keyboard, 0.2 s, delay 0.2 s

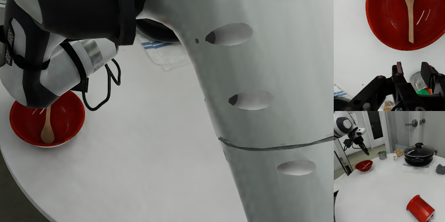R -129 717 585, -3 96 27, -100 -4 4, 30. Camera 862, 12 81 57, 99 -15 0

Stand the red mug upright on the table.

> d57 f1 s1 k3 e10 j1 z35
